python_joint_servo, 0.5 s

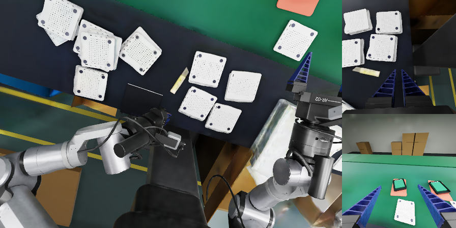R joints -11 -10 -3 -115 -18 43 -96, 538 -216 231, 95 15 -27, 16 -99 0, 103. L joints -12 55 -46 -128 53 57 124, 182 69 54, 0 -57 -82, -100 0 0, 18. Camera 544 185 767, -43 -15 -89, 32 -95 0
right.servo_j([-0.184, -0.177, -0.046, -2.008, -0.306, 0.759, -1.679])
right.gripper.move(0.103)
left.servo_j([-0.217, 0.959, -0.802, -2.241, 0.933, 0.999, 2.169])
left.gripper.move(0.018)

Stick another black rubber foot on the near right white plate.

left.servo_j([-0.011, 1.146, -0.744, -2.258, 1.025, 0.801, 2.360])
